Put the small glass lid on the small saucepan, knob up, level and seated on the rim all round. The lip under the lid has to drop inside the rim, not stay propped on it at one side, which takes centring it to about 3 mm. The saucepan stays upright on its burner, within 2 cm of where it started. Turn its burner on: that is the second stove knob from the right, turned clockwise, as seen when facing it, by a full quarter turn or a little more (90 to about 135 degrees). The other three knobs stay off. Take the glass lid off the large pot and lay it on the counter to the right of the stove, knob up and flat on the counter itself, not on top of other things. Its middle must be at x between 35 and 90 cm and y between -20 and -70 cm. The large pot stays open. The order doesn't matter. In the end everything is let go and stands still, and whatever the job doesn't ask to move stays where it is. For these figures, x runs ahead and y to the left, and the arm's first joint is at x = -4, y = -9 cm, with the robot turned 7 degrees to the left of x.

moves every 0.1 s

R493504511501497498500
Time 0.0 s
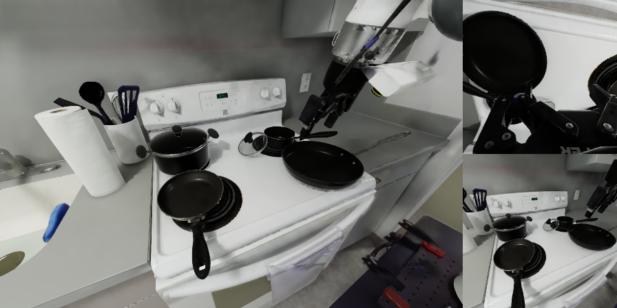C533 R555544348491597521413503450089e655461262

R486507522503494496500
R478510532504492495500
R473511540504490494500
R470511544504490493500
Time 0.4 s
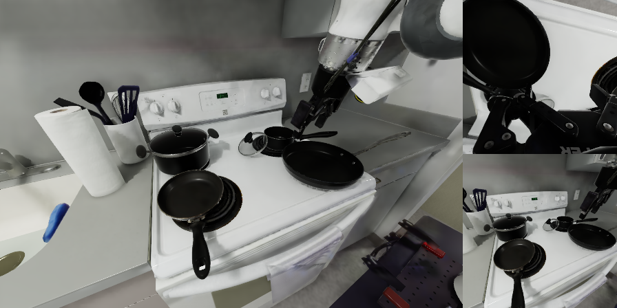C533 R551547354494597525417509445089e650460267

R468510545504489493500
R467510545504489493500
R467509544504489494500
R468509544504489494500
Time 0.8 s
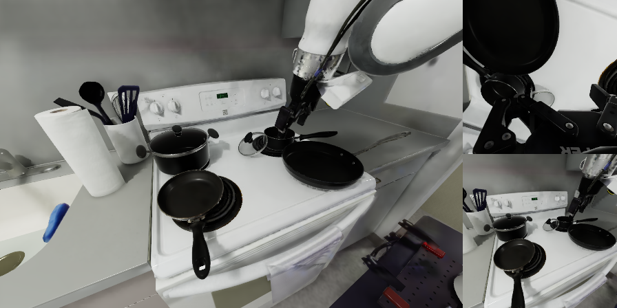C533 R544551365498596528424517438089e641459279

R468509544504489494500
R468509545505489494500
R468509545505489494500
R468510545505488493500
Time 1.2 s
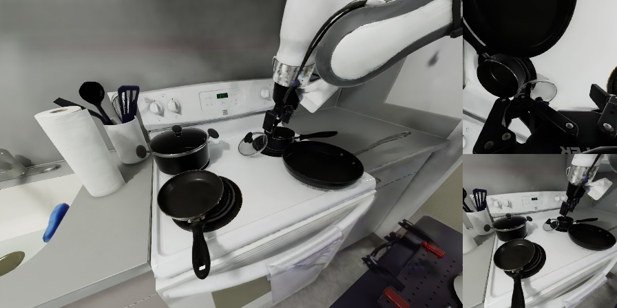C533 R537554376501594533431525432089e633461291

R468510545505488493500
R469510545504489493500
R470510545504489493500
R472511545503490494500
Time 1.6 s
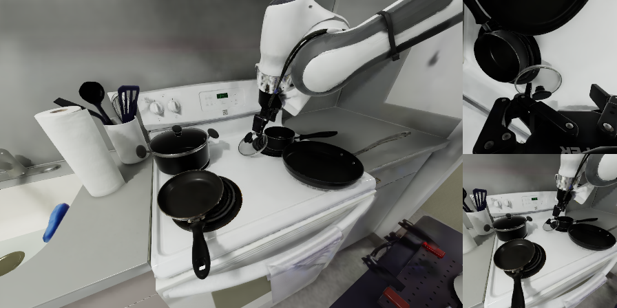C533 R530558388503593538441532426089e626465302

R474511545503491494500
R477511543503492493500
R481509540503493493500
R485508535503494494500
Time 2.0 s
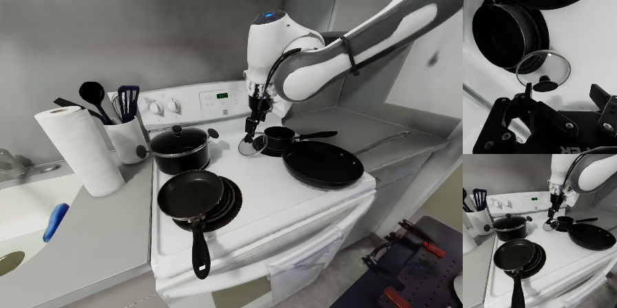C533 R524562398503591540448536423089e621470311

R489504525502496495500
R491502521502496495500
R492499518502497495500
R493499517502497495500
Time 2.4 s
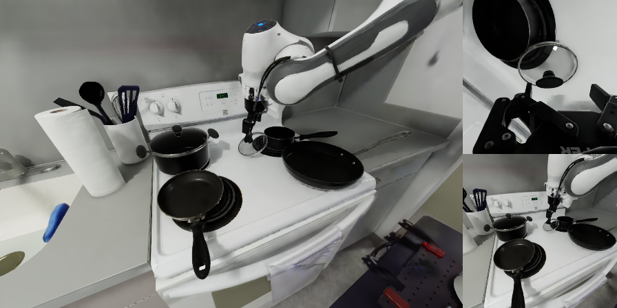C533 R521564403504591542451538421089e618473315

R494499517502497496500
R495500516502497496500
R495500516502497496500
R495500515502497496500
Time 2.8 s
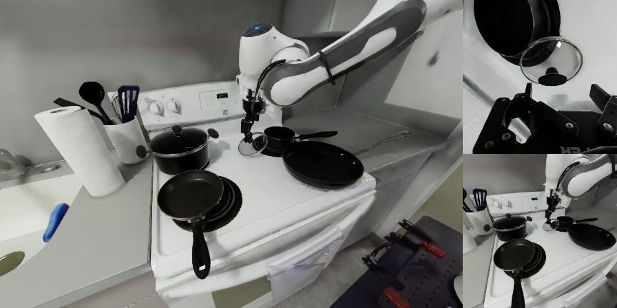C533 R520565406504590542453539421089e616475317

R495499514502498496500
R497498511502498496500
R498497509501499497500
R499496507501499497500
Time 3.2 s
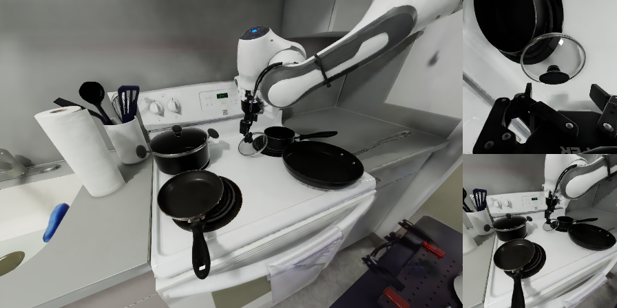C533 R519566408504590543455540420089e615476319

R500495507501499497500
R501496506501499497500
R501496506501500497500
R500497505
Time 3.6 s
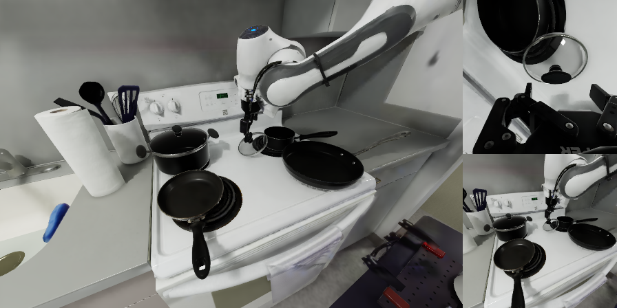C533 R519565408505590543455541420089e615477319

R499498503
R499499502
hold
hold
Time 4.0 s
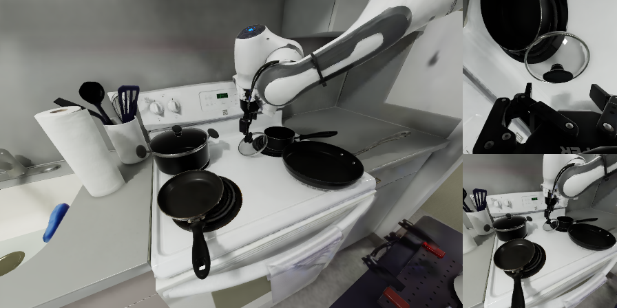C533 R519565409506590544456542421089e614477319

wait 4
R500511504499499500500
R499522509498498501500
R499521509
R496524511498498502500
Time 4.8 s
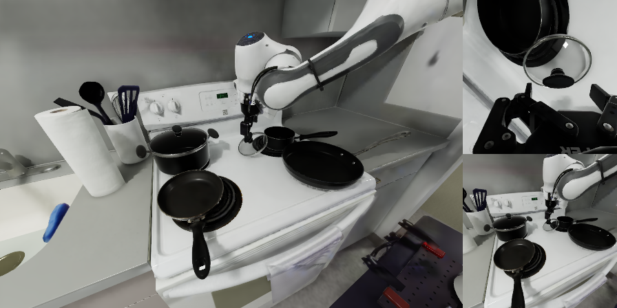C533 R520569410508590542457541420089e613479321

R494523512499497503500
R493522513499497503500
R493516511499498503500
R493514510499498503500
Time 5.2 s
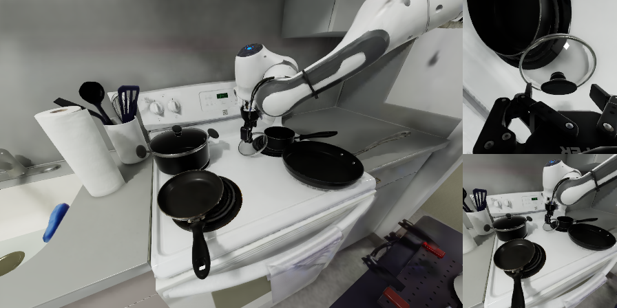C533 R520576413508591541458540419089e612482323

R493511509499498504500
R493510509500498504500
R494510509500498504500
R494510508500498504500
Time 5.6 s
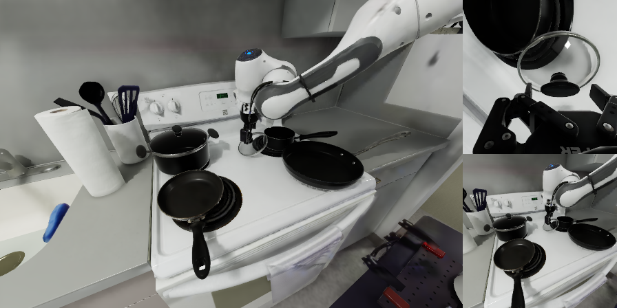C533 R519578414507591540459539418089e611483325

R494510508499498504500
R494510508499498503500
R495507507500498503500
R494505506500499504500
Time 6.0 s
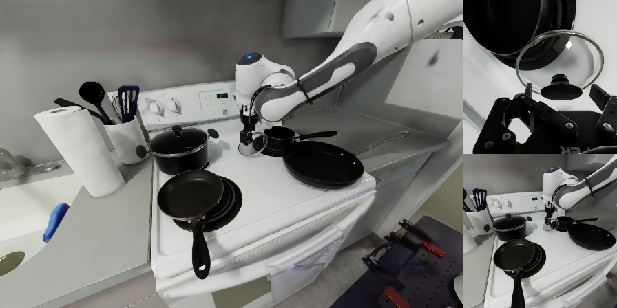C533 R519581415507592540459539417089e610485326

R495502504500499504500
R495501504500499504500
R495500503500499503500
R495501503500499503500
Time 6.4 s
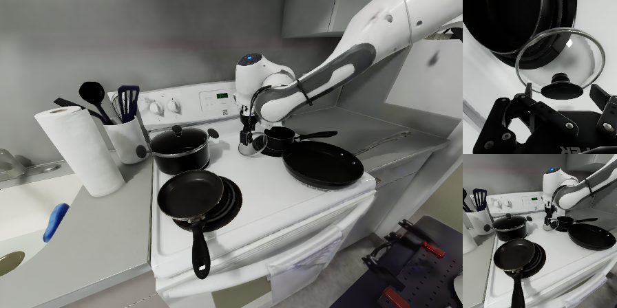C533 R519581416505591540459539417089e610485327

R496501502
R498501501
hold
hold
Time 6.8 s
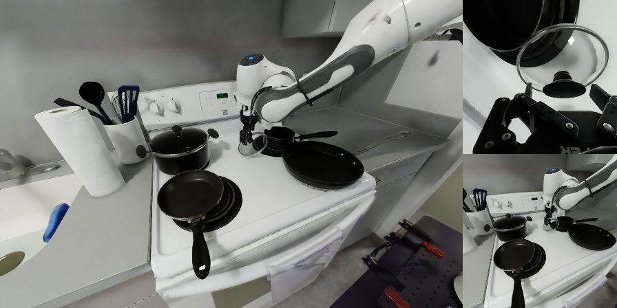C533 R518581417504591540459538417089e611485327

R499500498
R499500497
R500500498
hold
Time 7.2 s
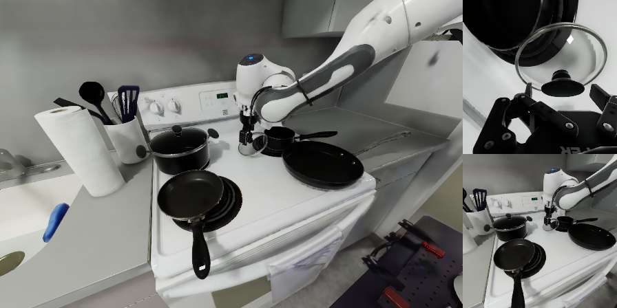C533 R518581417503592540459538417089e611485327

hold
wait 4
R501501499500500500460
R501501499500500500460
R501501499500500500460
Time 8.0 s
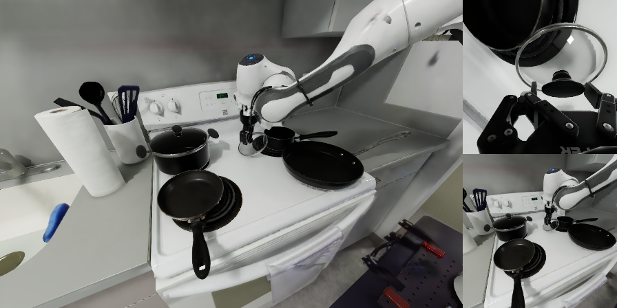C533 R518581417503592540459538417071e611485327

R501500499500500500460
R501500499500500500460
R501500499500500500460
R501500499500500500460
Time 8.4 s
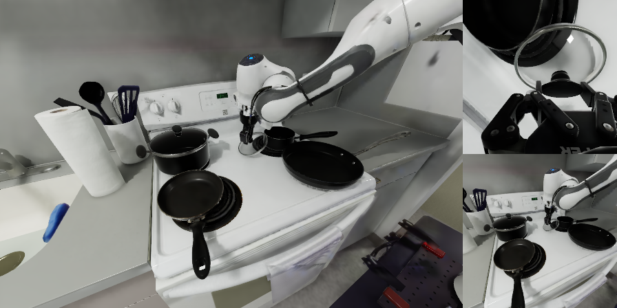C533 R518581416503592540459538417063e611485327

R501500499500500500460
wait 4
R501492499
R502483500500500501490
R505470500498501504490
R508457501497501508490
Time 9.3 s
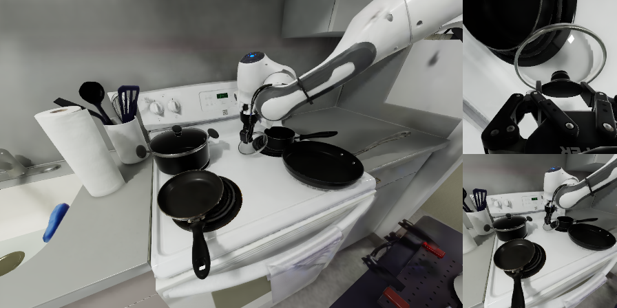C533 R518579416502592538458535416063e612484327

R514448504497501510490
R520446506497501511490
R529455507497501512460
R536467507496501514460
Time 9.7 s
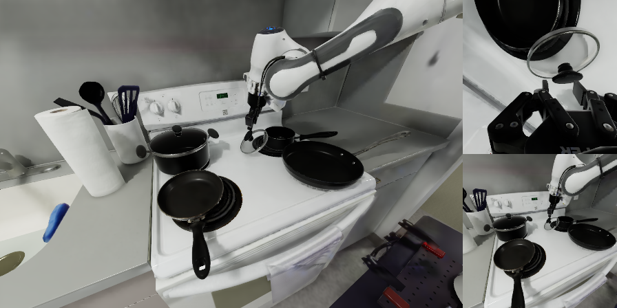C533 R523566419491593534453526416042e619478324

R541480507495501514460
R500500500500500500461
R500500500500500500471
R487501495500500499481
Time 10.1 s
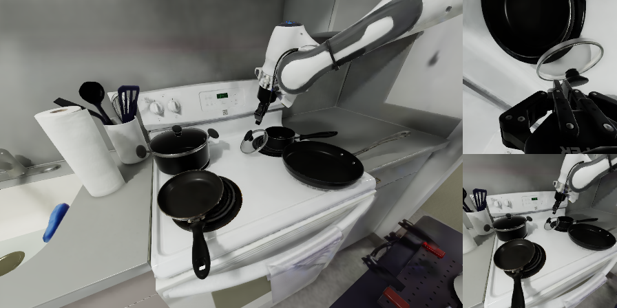C533 R528564420485594532452522415005e624474322

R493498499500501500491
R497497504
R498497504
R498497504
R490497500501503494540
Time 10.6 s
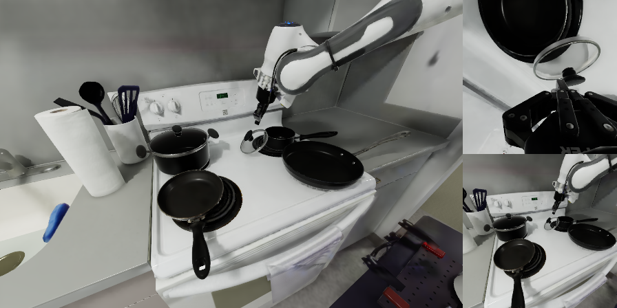C533 R527564419485594532452522415002e623475322

R483498496502504488540
R476498494504505483540
R473499494504505483540
R475500498504504485540
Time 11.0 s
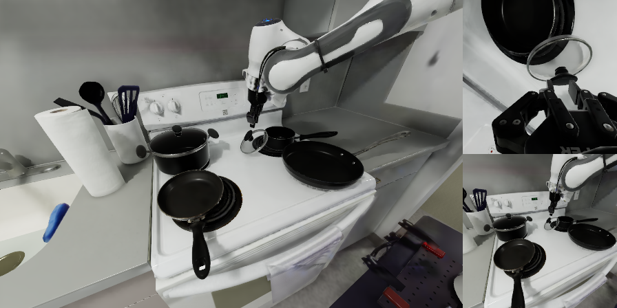C533 R522563415500594534454530416036e618478323

R483501505503503490540
R488501509503503491540
R491500509503503492539
R490499507503503491530
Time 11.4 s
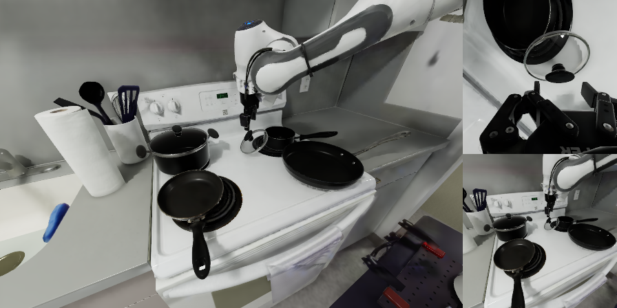C533 R519564414508593535456535418072e612482324

R488499504503503491521
R487499503503503491512
R487499503503503492500
R490500505502503494500
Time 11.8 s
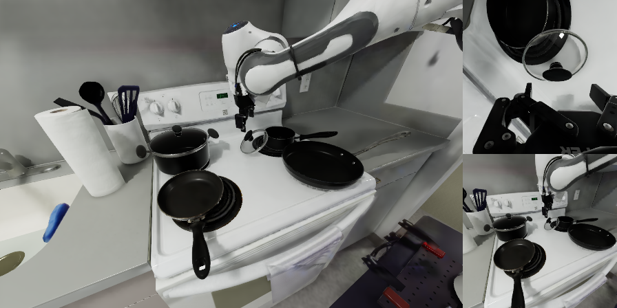C533 R516564413515592536458539418089e607486325

R493500506502503496500
R496499507502502498500
R498498508502502498500
R499498506502502498500
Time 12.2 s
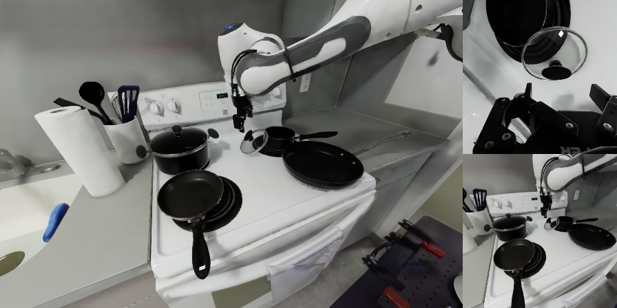C533 R516564414517592536457540419089e605488325

R499498505502502498500
R498499504
R498500502
hold
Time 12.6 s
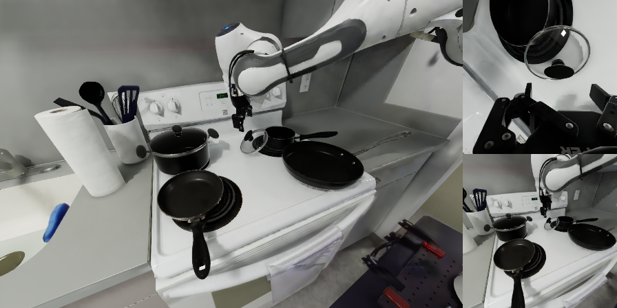C533 R515564415518591537457542420089e604489325

hold
hold
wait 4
R503511503501501500500
R506521506503503500500
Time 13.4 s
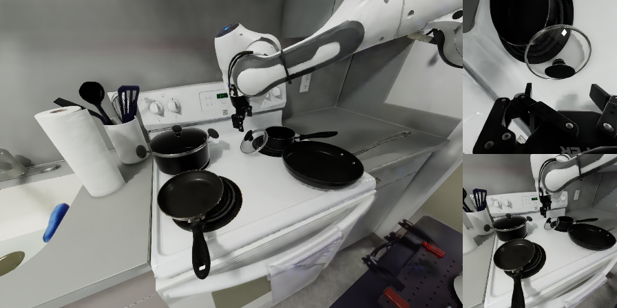C533 R515564415519591538456542421089e603490326

R507529508504504500500
R506533508504503501500
R503530507504502502500
R501520504503501502500
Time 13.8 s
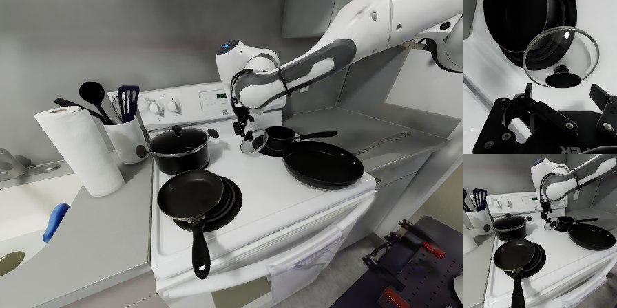C533 R518573418522589539453545424089e603492327

R500515503502501502500
R499512502502500503500
R499512503502500503500
R500513503502500502500
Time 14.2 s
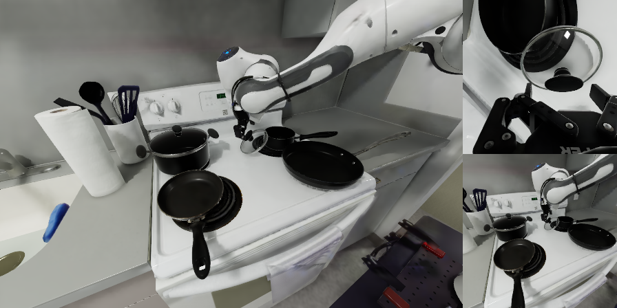C533 R519576419523589540451546426089e602492327

R500513503502500502500
R500513503502500502500
R499513502503500502500
R499510501502500502500
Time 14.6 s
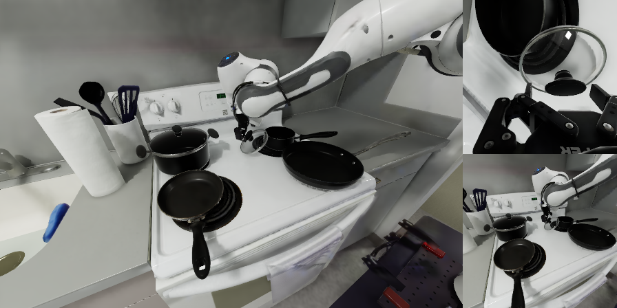C533 R519578420524588541450547427089e602493328

R498508500502499502500
R498505500501499503500
R498504500501498503500
R498503500
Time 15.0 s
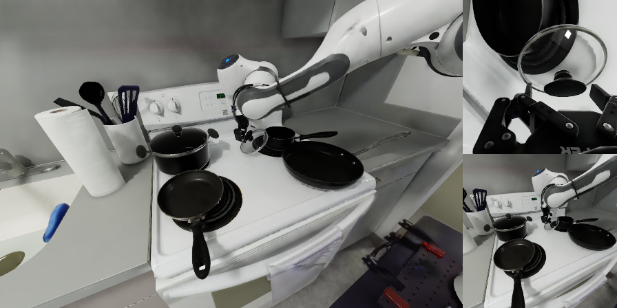C533 R519579420523588541450547427089e602493328

R499503499
R501502499
R502500499
R503498499
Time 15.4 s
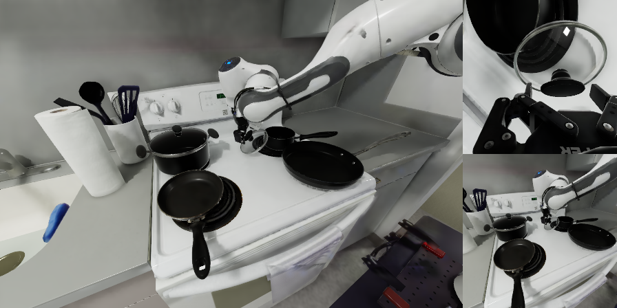C533 R518581420521588542450547427089e602493328

R503496499
R503496499
R501498499
hold
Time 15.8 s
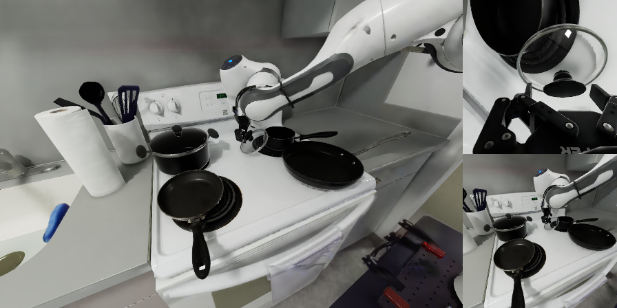C533 R519579420521588542450547427089e603492327

hold
R499502500
R499501500
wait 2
R498501500500500500460
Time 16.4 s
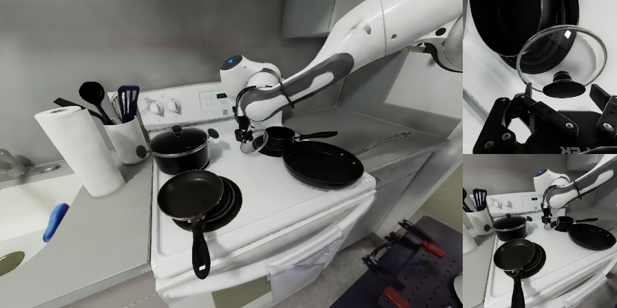C533 R519580420521588542450547427087e603492327

R498501500500500500460
R498501500500500500460
R498501500500500500460
R499501501500501500460
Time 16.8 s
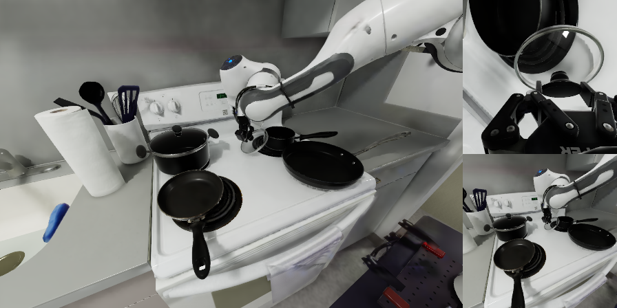C533 R519580419521588542450547427063e603492327

R499501501500501500460
R499501501500500500460
R499501501500500500460
hold
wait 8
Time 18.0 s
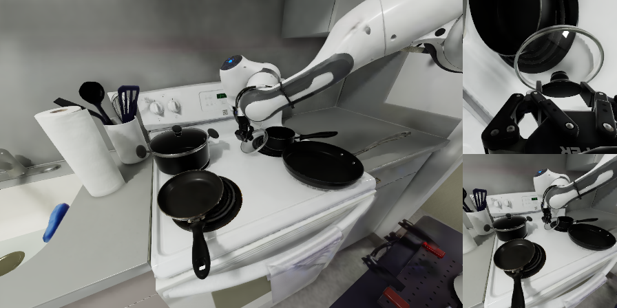C533 R519580420521588542450547427063e603492327

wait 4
R501493499
R502485500499500501490
R505471500498499505490
R508458501496498510490
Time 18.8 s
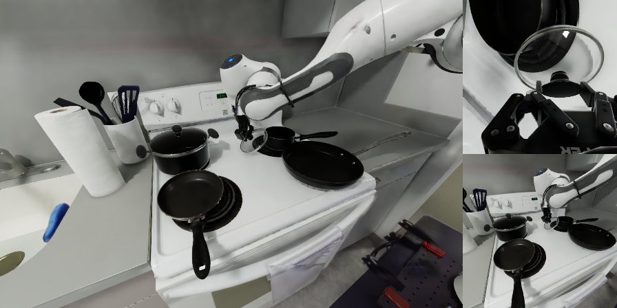C533 R518578420519589542449545427063e604491328

R516449501495497514490
R524444500495496516490
R537452497494495517490
R545463494494494518490
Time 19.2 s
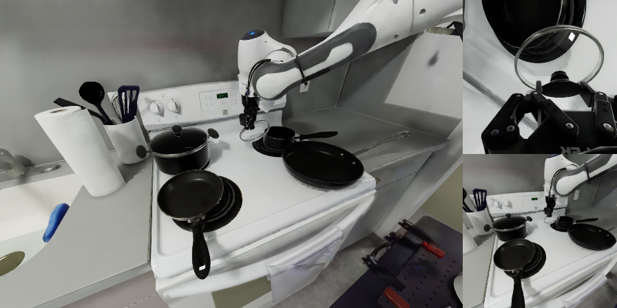C533 R522566425502593537443532424063e613484327

R551475492494494518490
R554483492495495517490
R555488491496495517490
R554490490497495516490
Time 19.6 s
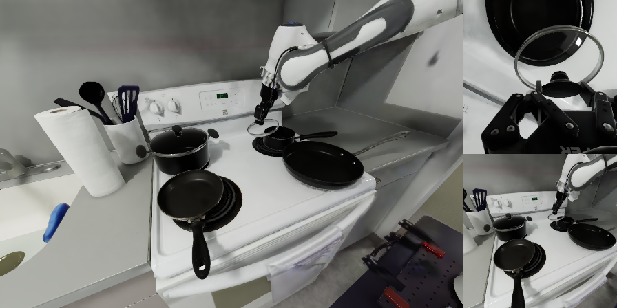C533 R534563427483594530442515420063e626475324

R551490490497496515490
R546490490498497513490
R540490490499497510490
R528490490501498506490
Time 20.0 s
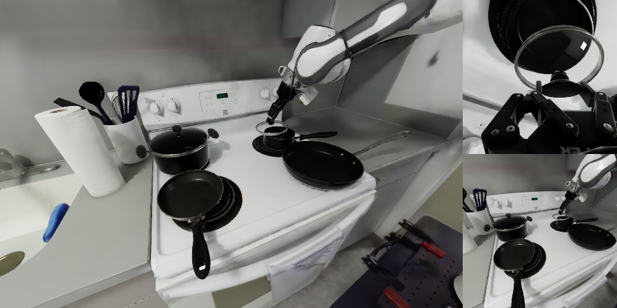C533 R545564428470592525443504418063e633471321

R523490490502498505490
R520491490502499504490
R519491491502499504490
R521491493502499503490
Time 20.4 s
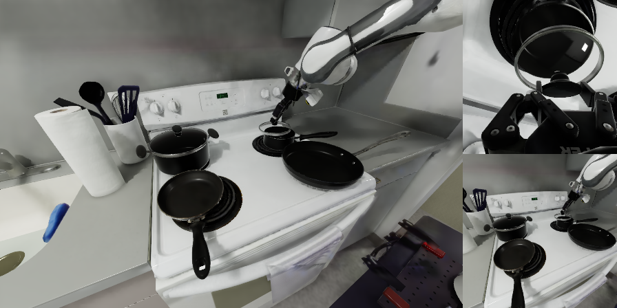C533 R548564427465591524444500417063e635470320

R520491494502499503490
R520491495502499503490
R519491495502500503490
R517491495502500503490
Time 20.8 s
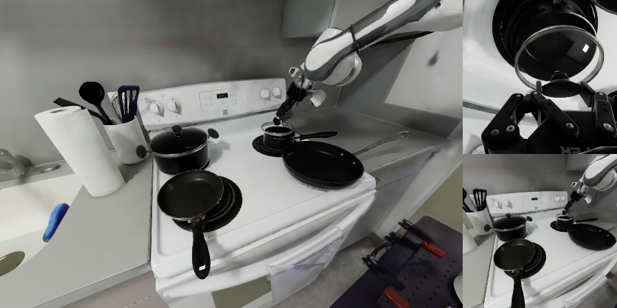C533 R552565428462590523445498417063e637469319

R514490494
R511490493
R510489493503500500490
R509489492503500500490
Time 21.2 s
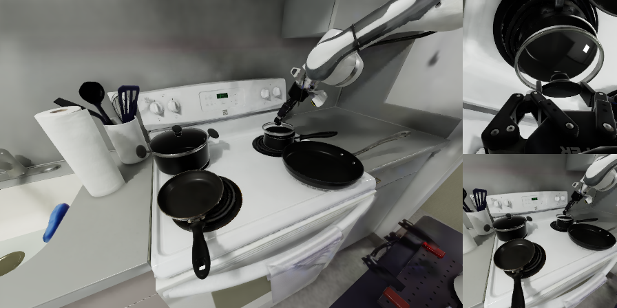C533 R552565428461589522445497417063e637469319

R509489493503501500490
R509490493
R507492495
R505494497
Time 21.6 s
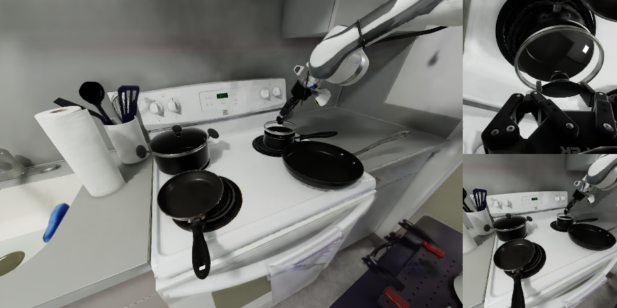C533 R554562426461589524444499417063e638467316

R502497499
hold
R499502503
R498502503
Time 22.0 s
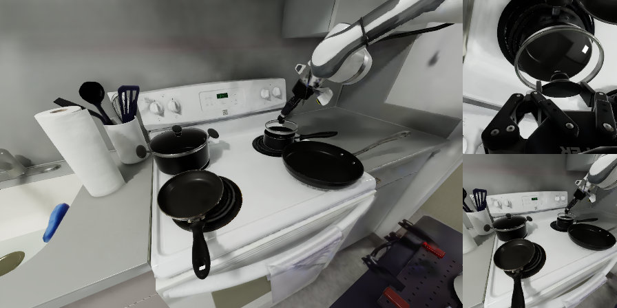C533 R555562426462589525444499417063e638466314

R498502503
R497502503
R497501503
R497501503
R497501503
R497501503
R497500503
R497499502
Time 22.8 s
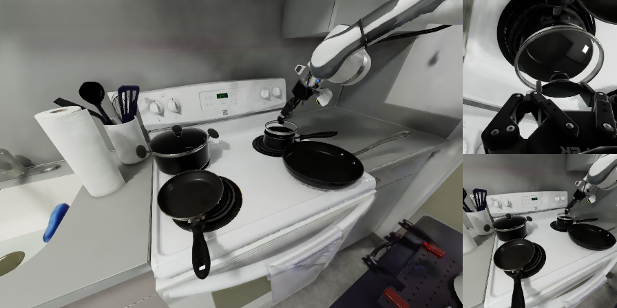C533 R555562426461589525444499417063e638467315

R498499502
hold
hold
hold
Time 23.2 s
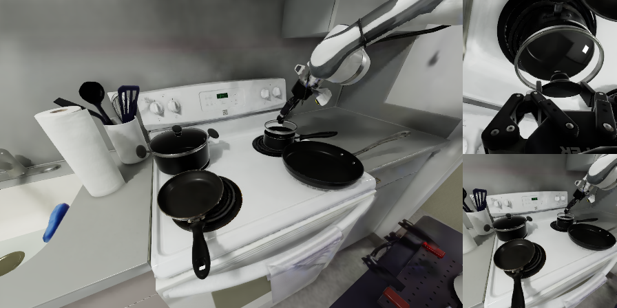C533 R555562427461589525444499417063e638467315

hold
hold
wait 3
R502504498498500497490
R503509498497501494490
